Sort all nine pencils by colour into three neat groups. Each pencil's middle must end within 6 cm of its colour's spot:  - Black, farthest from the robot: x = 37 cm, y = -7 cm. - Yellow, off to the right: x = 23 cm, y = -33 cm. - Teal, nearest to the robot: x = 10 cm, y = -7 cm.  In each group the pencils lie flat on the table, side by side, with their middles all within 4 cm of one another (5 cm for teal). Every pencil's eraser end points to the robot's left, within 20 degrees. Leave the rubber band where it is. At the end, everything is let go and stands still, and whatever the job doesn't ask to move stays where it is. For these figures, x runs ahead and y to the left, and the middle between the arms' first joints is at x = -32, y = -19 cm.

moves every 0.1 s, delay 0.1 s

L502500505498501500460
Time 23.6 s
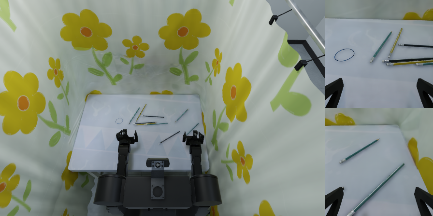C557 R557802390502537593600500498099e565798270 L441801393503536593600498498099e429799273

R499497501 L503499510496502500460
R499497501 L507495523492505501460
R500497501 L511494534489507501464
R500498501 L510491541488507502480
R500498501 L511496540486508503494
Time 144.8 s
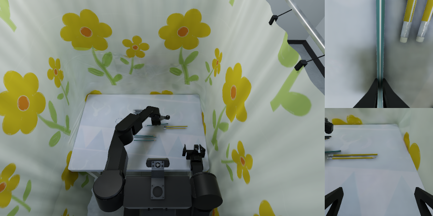C557 R554795363500535594600501499099e560792242 L490819413499600498511499401006e442737365

L490469498502501499494
L482465491503502499494
L478470484503504499494
L480478479503505498494
L486483477502506498494
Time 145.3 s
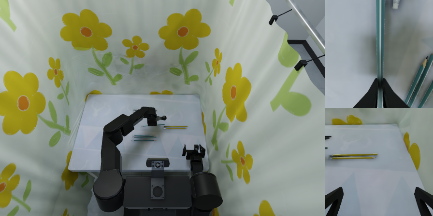C557 R554795363500535594600501499099e560792242 L482810407498600499509499400006e426736363

L484489473501505499494
L481492473501504499494e466488491
L484492480501504499494e475483495
L480494482502504502494
L482489486503503500494
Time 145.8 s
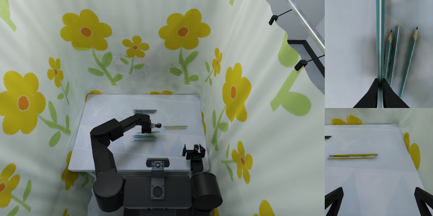C557 R554795363500535594600501499099e560792242 L473810393499600497504497400006e410736358

L487489491502503500494
L487498494e489487498
L489504493502502501494e492489499
L490500495502504502494
L490499504
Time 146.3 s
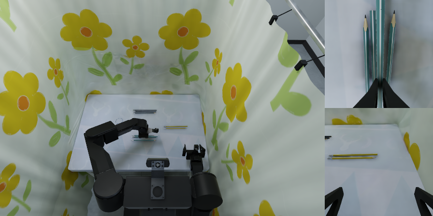C557 R554795363500535594600501499099e560792242 L469812385501600497500497400006e404734355

L494503506
L496502505
L496502504
L496503503
L496504504
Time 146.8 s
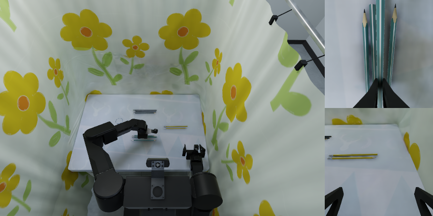C557 R554795363500535594600501499099e560792242 L468813385501600499499499400006e403734355

L496503504
L496502504e502494503
L496502504e502494503
L496501505
L498499507
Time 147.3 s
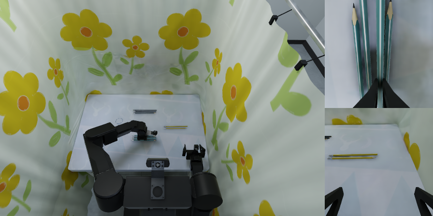C557 R554795363500535594600501499099e560792242 L467817383501600498499498400006e403735354

L498500506
L498501504
L498500504
L498499504
L498498505
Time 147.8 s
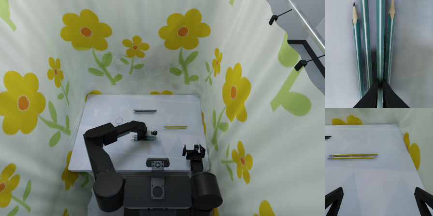C557 R554795363500535594600501499099e560792242 L467818384501600499499499400006e403736354

L499498505
L499498505
L499497505
L500496505
L500497504
L500497504
L500496504
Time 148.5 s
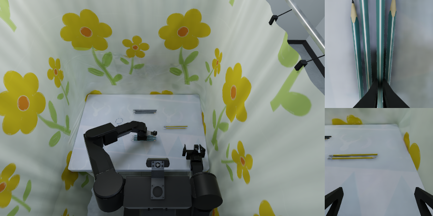C557 R554795363500535594600501499099e560792242 L466818384500600499500499400006e404736355

L500497503
hold
hold
hold
L500500500500500500514
L500500500500500500506
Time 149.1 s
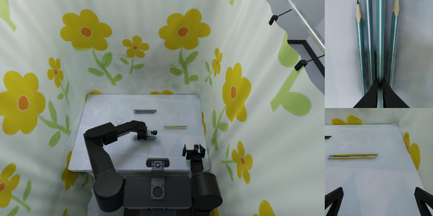C557 R554795363500535594600501499099e560792242 L466818384500600499499499400006e404735355

hold
hold
hold
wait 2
L499491500
L498483501
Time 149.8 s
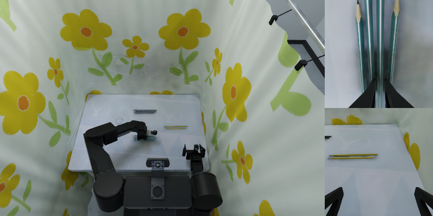C557 R554795363500535594600501499099e560792242 L466817385499600500499500400012e403734354

L484474501500500499528
L470470500500500499528
L457476500500498500516
L460481501
L467485497
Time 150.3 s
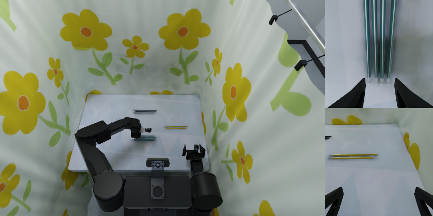C557 R554795363500535594600501499099e560792242 L454808385497600500499500400038e395727351

L480489498
L477490500
L472489499
L468489501
L465489502
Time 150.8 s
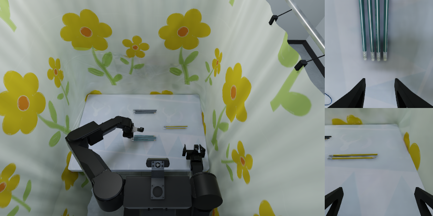C557 R554795363500535594600501499099e560792242 L442804384499600498498498400038e387723346

L471490502
L476491502
L476493503
L480494503
L482494503
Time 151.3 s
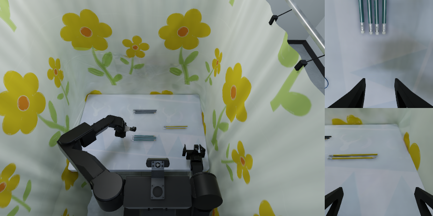C557 R554795363500535594600501499099e560792242 L430801384499600498498498400038e380719340

L485494503
L487494502
L488495502
L488495502
L488495503
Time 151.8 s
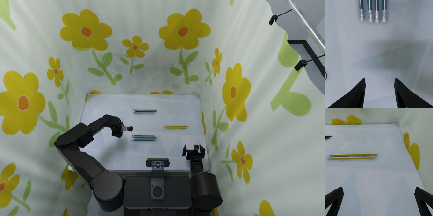C557 R554795363500535594600501499099e560792242 L426800384499600498498498400038e378718338

L491496502
L491496502
L491496502
L492496502
L494496502
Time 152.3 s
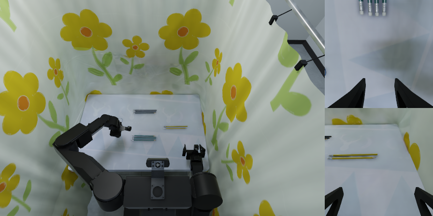C557 R554795363500535594600501499099e560792242 L423800384499600498498498400038e377717337

L496496502
L496496502
L496496502
L496496502
L497498501
hold
